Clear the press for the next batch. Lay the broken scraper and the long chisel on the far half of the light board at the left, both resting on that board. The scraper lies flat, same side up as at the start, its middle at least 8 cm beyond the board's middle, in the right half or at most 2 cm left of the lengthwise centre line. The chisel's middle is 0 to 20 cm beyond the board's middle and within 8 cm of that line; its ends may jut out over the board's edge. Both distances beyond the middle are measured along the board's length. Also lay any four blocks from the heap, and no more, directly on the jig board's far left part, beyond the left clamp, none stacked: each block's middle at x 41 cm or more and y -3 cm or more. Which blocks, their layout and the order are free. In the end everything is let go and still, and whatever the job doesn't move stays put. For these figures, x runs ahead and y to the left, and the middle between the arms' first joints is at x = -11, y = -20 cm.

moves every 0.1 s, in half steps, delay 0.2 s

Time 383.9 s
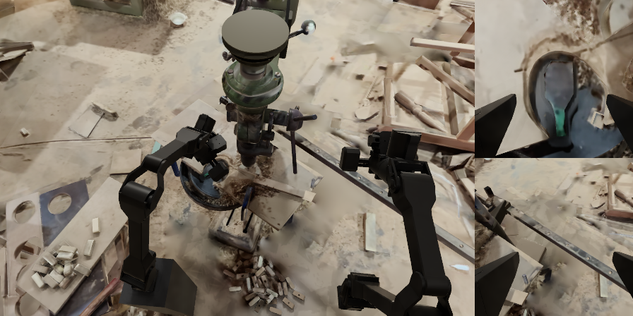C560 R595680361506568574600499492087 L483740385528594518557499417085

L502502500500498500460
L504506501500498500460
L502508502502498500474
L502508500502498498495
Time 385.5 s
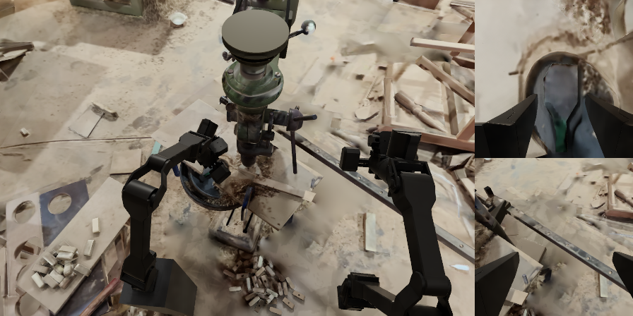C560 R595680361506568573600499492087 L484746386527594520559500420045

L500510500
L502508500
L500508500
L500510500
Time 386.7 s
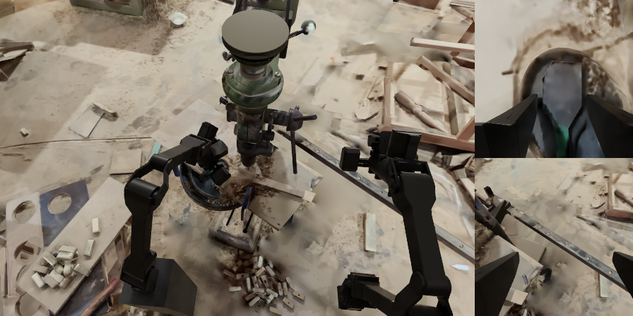C560 R595680361506568573600499492087 L484750386528594521559500420045

hold
L500498500
L500496502
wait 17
L502500500500500500460
L500500498500500500460
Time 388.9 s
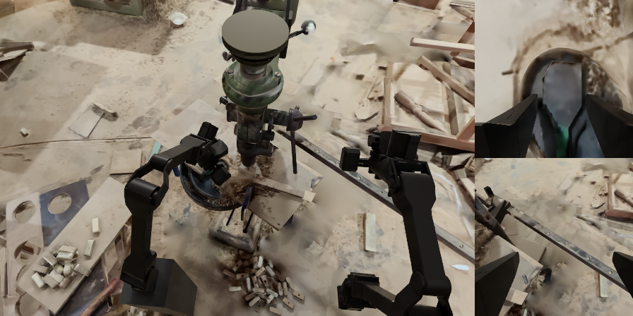C560 R595680361506568573600499492087 L484749386527594520559500420039

L500498502500500500466
L500500500500500500467
L502478498500500500467
L498458498500500500467
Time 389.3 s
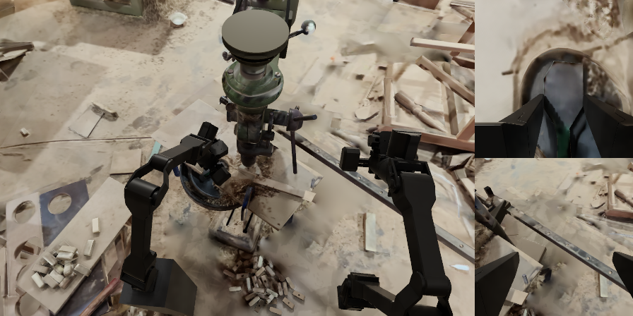C560 R595680361506568573600499492087 L484749386527594520559500420033

L475434491500490500490
L448424486500478500490
L423428477500470500490
L411432473500468500490
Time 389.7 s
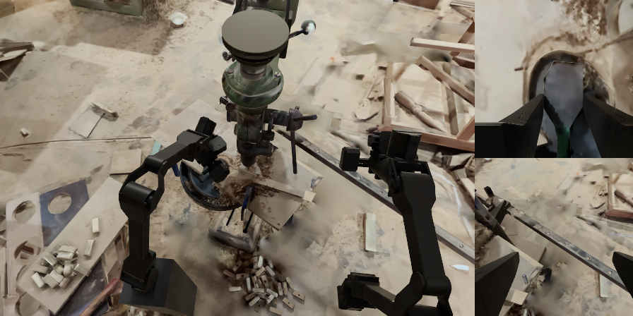C560 R595680361506568573600499492087 L477736384525594523567500426033

L406436470498468500490
L405436472498468500490
L407436473500470500490
L409436473500470500490
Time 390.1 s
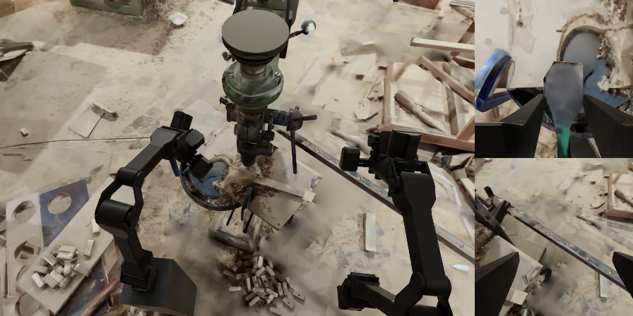C560 R595680361506568573600499492087 L461724380520594527580500440033

L421446477500474500490
L432452481500478500490
L463472491500488500490
L489490496
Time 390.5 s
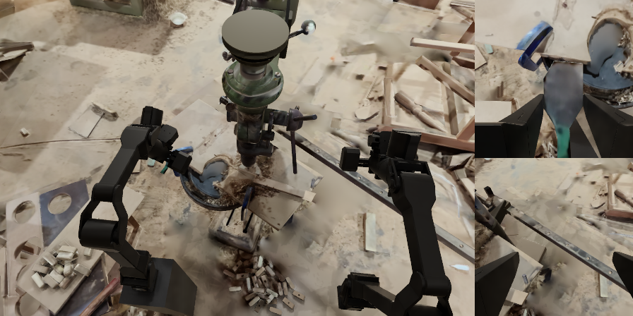C560 R595680361506568573600499492087 L444712375515594531590500457033

hold
hold
hold
L497506504
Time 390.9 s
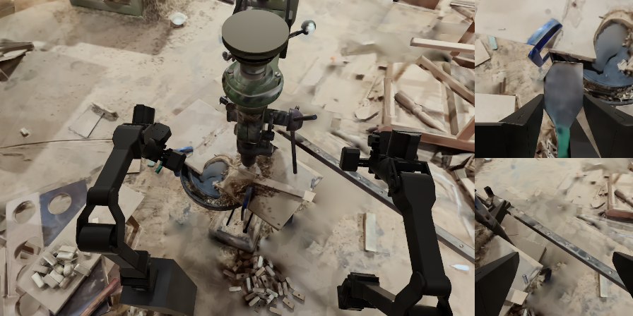C560 R595680361506568573600499492087 L443711375514594531591500458033

L483524517500496500490
L461544535500492500490
L440568550500488500490
L418590556500484500490
L399612552500482500490
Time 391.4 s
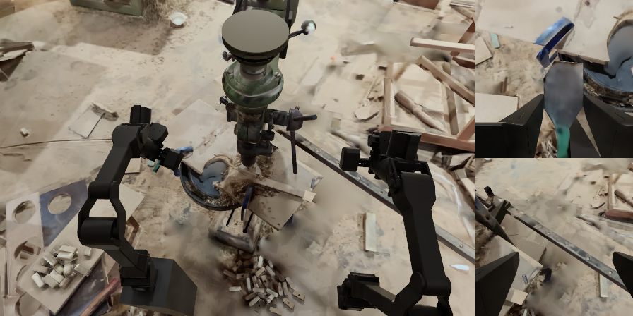C560 R595680361506568573600499492087 L434722383512594532593500464033

L382628545502480500490
L371642529500478502490
L364648507500478502490
L363654485500478500490
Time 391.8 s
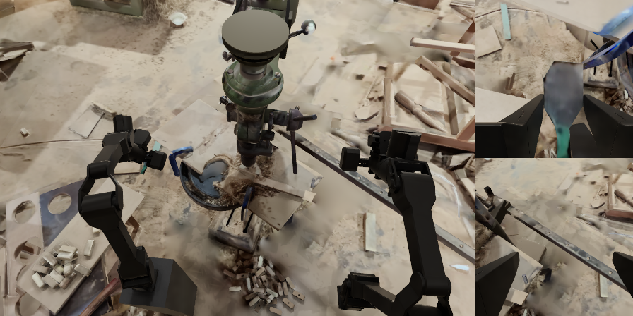C560 R595680361506568573600499492087 L414745390508594533597500476033

L370652466502478500490
L384648446500478500490
L398634434500480500490
L416620427502480500490
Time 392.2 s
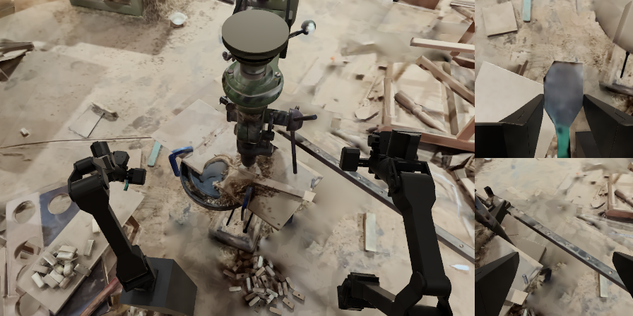C560 R595680361506568573600499492087 L388776383503594534600500492033

L436602427502484500490
L455582437500486500490
L471560450500490500490
L484534468
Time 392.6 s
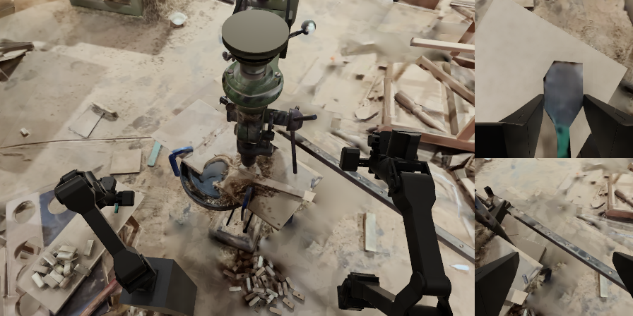C560 R595680361506568573600499492087 L374798367499594534600500504033

L494512489
hold
hold
hold
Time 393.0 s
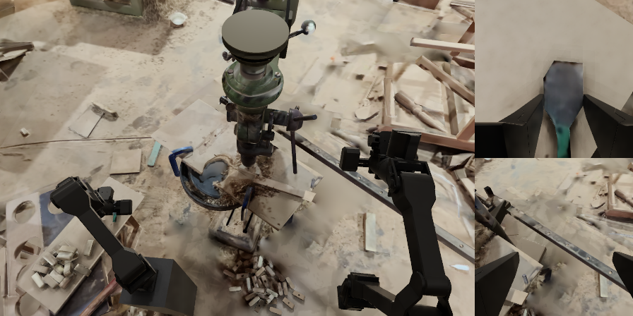C560 R595680361506568573600499492087 L373801365498594534600500506033

hold
L500504502
L500508498
L502508498
L504508501
L504510499
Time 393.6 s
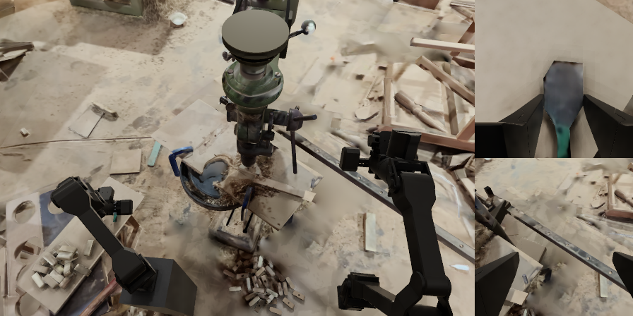C560 R595680361506568573600499492087 L373802365498594534600500506033

L502508500
L502508500
L502508500
L504508501
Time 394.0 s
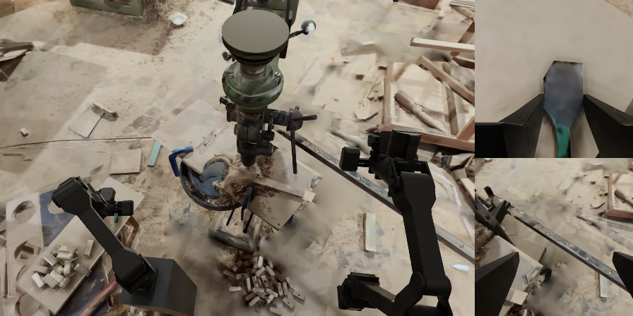C560 R595680361506568573600499492087 L374804365498594534600500506033

L500500500
L500500500
hold
hold
